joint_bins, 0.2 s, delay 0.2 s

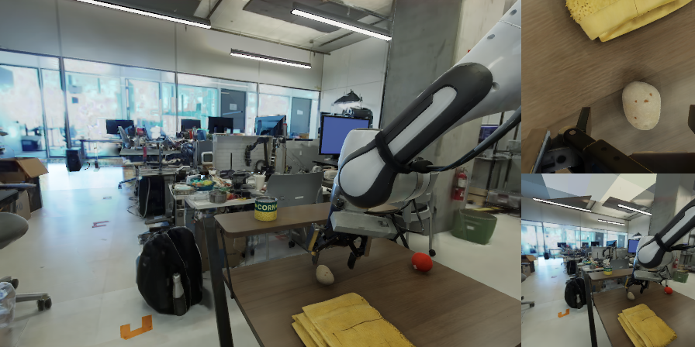R joints 11 60 -2 -82 3 151 29, 733 129 52, 15 5 -99, 36 93 10, 89. Camera 272 541 385, 90 -40 -18, -40 -92 4

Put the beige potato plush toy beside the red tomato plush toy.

128 132 129 133 128 127 128 255
